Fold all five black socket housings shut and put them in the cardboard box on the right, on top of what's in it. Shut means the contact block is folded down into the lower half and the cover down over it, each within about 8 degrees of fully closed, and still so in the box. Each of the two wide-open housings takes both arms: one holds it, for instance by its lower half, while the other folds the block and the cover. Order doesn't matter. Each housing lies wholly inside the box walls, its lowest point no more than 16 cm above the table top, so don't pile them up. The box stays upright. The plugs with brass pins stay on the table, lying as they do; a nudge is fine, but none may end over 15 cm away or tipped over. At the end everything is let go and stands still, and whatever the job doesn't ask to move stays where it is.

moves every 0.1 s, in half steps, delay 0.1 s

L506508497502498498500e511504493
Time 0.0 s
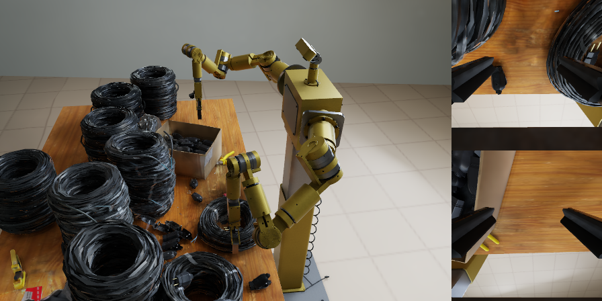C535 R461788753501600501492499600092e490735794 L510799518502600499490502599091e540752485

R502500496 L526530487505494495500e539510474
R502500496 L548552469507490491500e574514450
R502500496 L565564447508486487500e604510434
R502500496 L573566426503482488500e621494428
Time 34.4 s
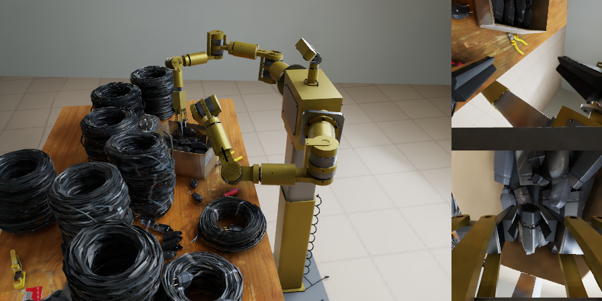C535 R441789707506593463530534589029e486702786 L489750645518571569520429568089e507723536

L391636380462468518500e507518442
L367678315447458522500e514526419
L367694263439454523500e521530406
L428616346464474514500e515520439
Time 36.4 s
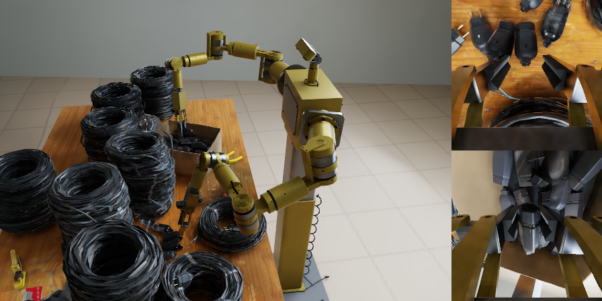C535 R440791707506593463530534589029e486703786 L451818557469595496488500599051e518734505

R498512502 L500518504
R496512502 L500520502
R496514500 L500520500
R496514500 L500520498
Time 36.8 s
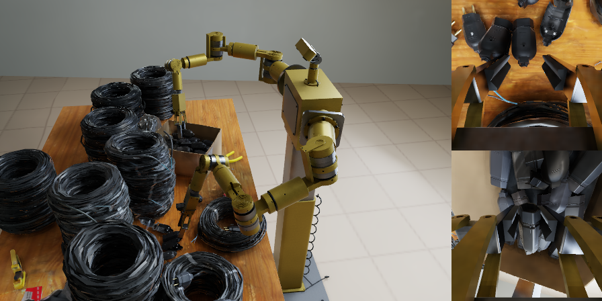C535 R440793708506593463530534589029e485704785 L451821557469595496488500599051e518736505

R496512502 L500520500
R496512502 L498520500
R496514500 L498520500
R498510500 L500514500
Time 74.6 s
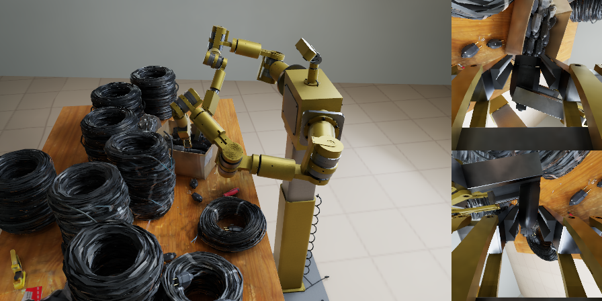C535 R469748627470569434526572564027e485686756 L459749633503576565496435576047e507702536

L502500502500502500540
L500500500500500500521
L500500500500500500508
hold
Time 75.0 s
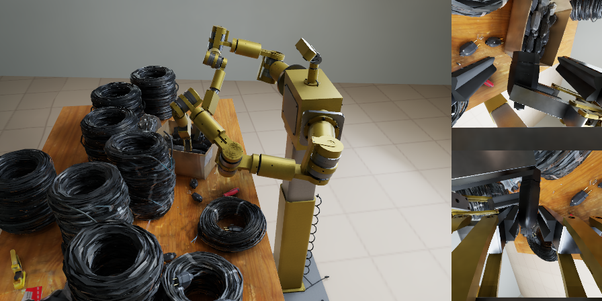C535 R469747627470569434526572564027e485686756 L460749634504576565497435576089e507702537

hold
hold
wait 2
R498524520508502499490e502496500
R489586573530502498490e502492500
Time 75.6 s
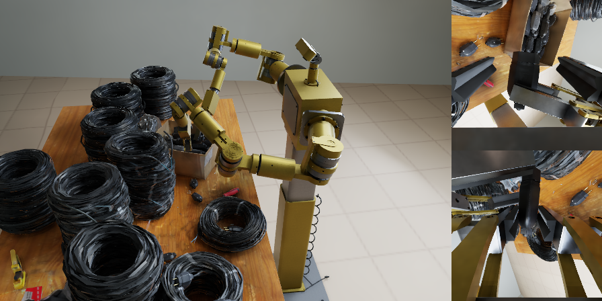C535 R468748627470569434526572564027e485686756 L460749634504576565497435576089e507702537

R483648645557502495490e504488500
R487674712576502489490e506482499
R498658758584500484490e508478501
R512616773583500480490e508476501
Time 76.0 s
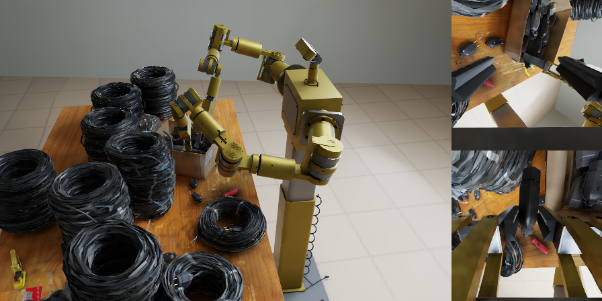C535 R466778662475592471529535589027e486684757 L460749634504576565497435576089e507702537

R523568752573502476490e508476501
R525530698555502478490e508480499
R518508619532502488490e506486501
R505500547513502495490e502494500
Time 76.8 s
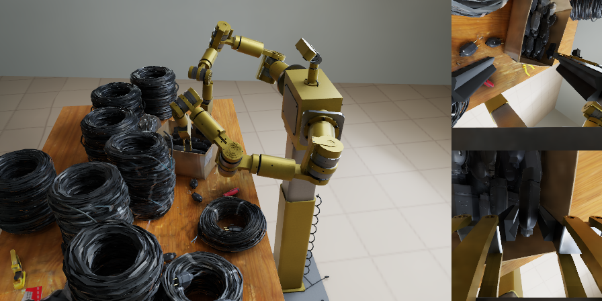C535 R471791712492598520531483594026e487679757 L460749634504576565497435576089e507702537

R500502500
R500504500
R500504500
R500504500
R500506500
R500506500
R500506500
R502506500
R502506500
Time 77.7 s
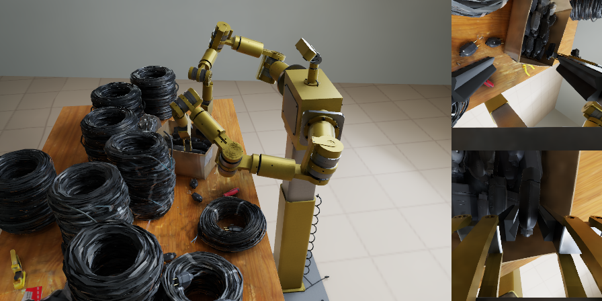C535 R472792712492598520531483594026e487679757 L460749634504576565497435576089e507702537

R500506500
R500506500
R500504502
R500504500
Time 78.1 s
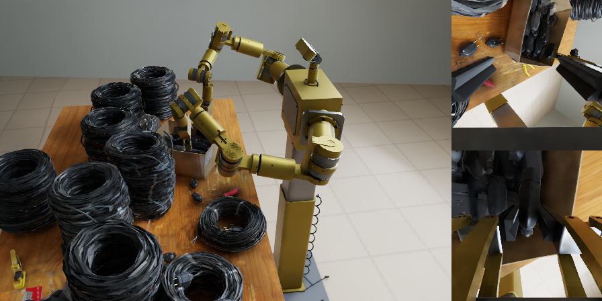C535 R472793712492598520531483594026e487680756 L460749634504576565497435576089e507702537

R500506500
R500506500
R500506500
R500506500
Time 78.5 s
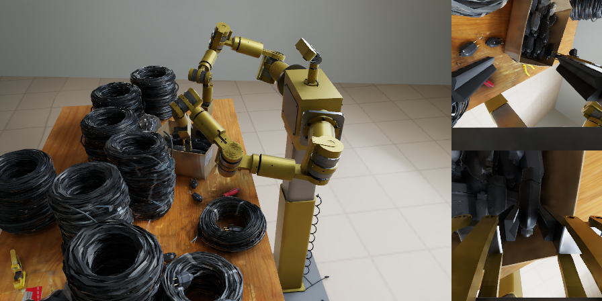C535 R472794712492598520531483594026e487680756 L460749634504576565497435576089e507702537

R500504500
R500504500
R500506500
R500506500
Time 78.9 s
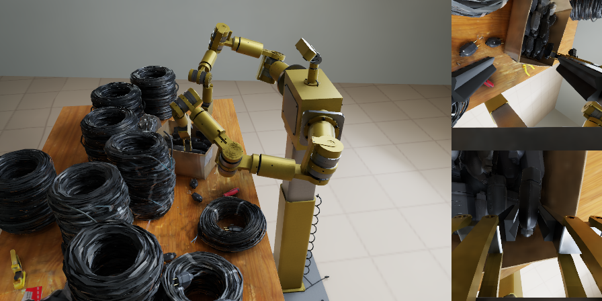C535 R471795712492598520531483594026e487681756 L460749634504576565497435576089e507702537

R500506500
R500506500
R500506500
R500506500
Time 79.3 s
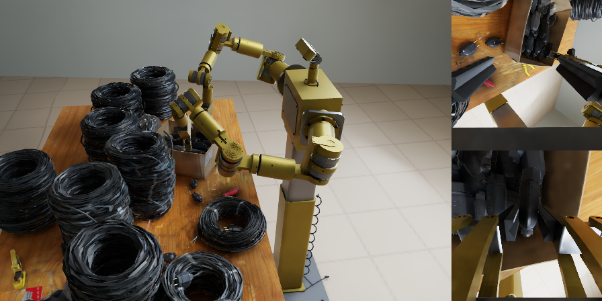C535 R471796712492598520531483594026e486682756 L460749634504576565497435576089e507702537

R500506500
R500504500
R500504500
R500506500
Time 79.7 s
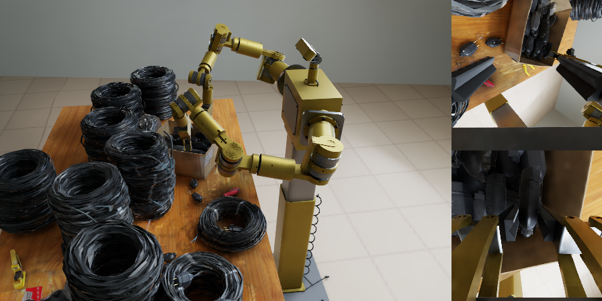C535 R471797712492598520531483594026e486682756 L460749634504576565497435576089e507702537

R500506500
R502506500
R502506500
R500506500
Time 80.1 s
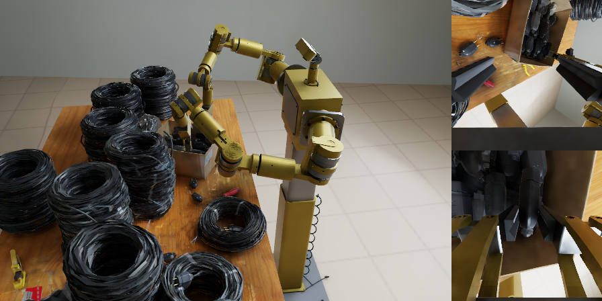C535 R471798712492598520531483594026e486683756 L460749634504576565497435576089e507702537

R500504500
R500504500
R500506500
R500506500
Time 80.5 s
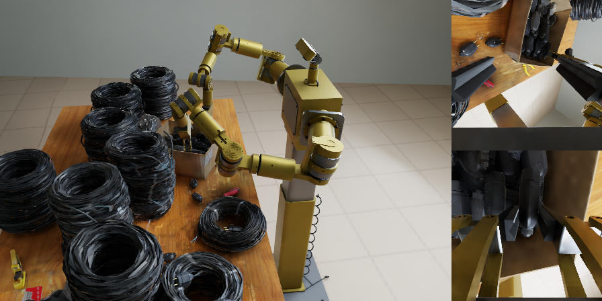C535 R471799712492598520531483594026e486683756 L460749634504576565497435576089e507702537

R500506500
R500506500
R500506500
R500504500
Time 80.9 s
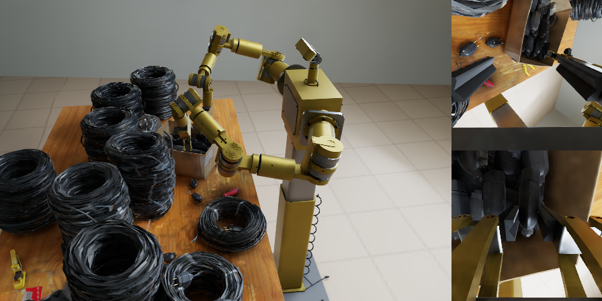C535 R471800712492598520531483594026e486684756 L460749634504576565497435576089e507702537

R500504500
R500506500
R500506500
R500506500
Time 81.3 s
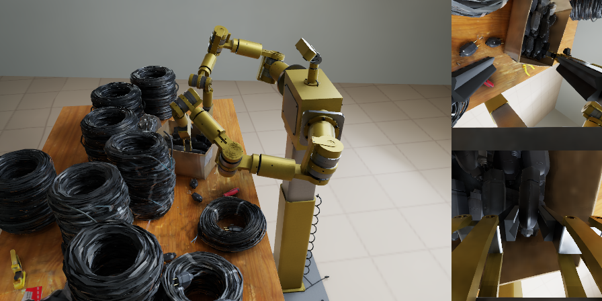C535 R471801712492598520531483594026e485684755 L460749634504576565497435576089e507702537

R500506500
R502506500
R502506500
R500504500
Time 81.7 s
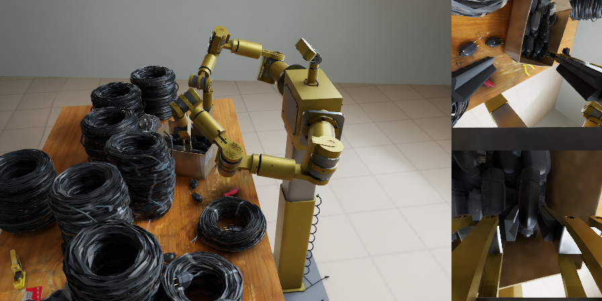C535 R471802712492598520531483594026e485685755 L460749634504576565497435576089e507702537

R500504500
R500506500
hold
hold
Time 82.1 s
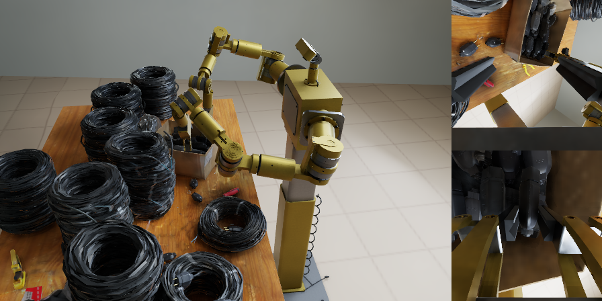C535 R471803712492598520531483594026e485685755 L460749634504576565497435576089e507702537

hold
hold
R500500500500500500532
R500498500500500500532
R500498500500500500528
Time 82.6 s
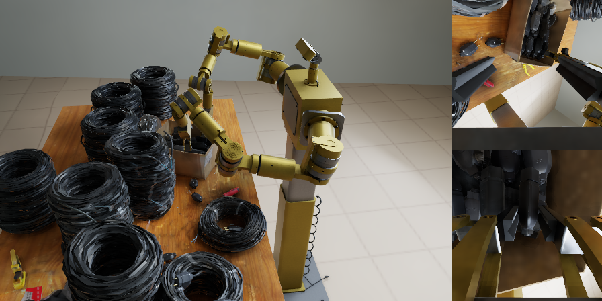C535 R472803712492598520531483594038e485685755 L460749634504576565497435576089e507702537

R500500500500500500509
R498480498
R498460496
R489430491
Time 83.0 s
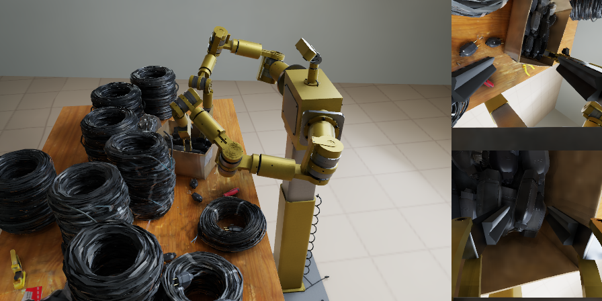C535 R472801713492597521531482593056e485684755 L460749634504576565497435576089e507702537

R482406484
R462398477
R450398476
R442406481
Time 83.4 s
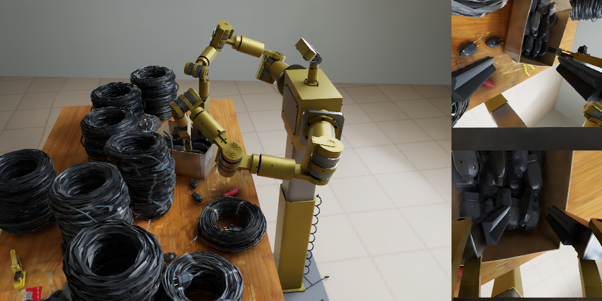C535 R466783710492597521531482593056e488677754 L460749634504576565497435576089e507702537

R436412482
R461450487
R489486493
hold
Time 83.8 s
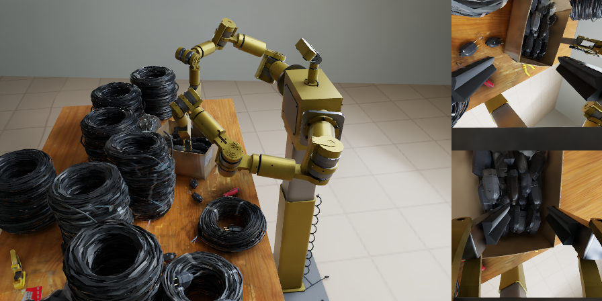C535 R457769707492598520531483593056e491673749 L460749634504576565497435576089e507702537

hold
hold
hold
hold
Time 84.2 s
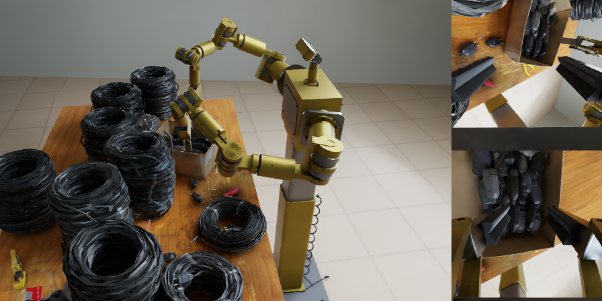C535 R457769707492598520531483594056e491673749 L460749634504576565497435576089e507702537

hold
hold
hold
hold
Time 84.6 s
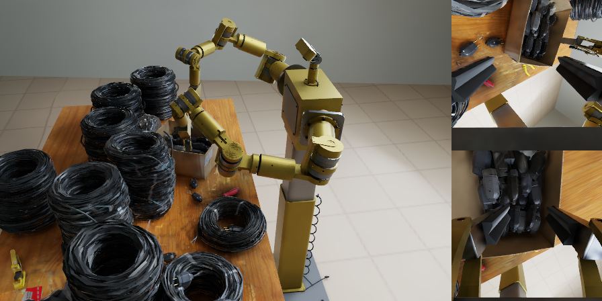C535 R457769707492598520531483594056e491673749 L460749634504576565497435576089e507702537

hold
hold
hold
hold
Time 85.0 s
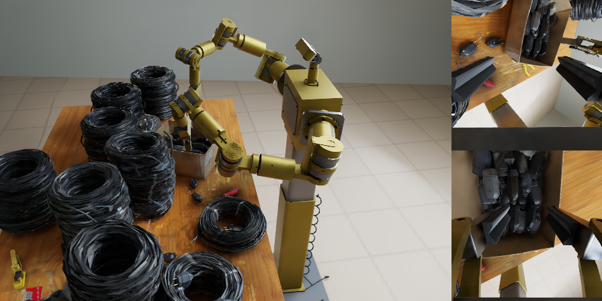C535 R457769707492598520531483594056e491673749 L460749634504576565497435576089e507702537

done
